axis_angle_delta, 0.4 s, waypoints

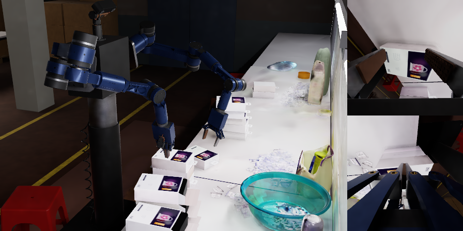R 370 -197 189, -4 38 -93, -99 7 7, 0. L 453 204 92, -27 -4 -96, 89 -39 -24, 70. Camera 934 -1679 946, -32 88 -34, 94 34 0

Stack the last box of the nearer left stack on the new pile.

right position: 0.0 0.0 0.0; rotation: -0.68 0.59 0.43 0.4
left position: 0.0 1.8 -0.5; rotation: 0.01 0.83 -0.55 1.8; gripper: 7.0
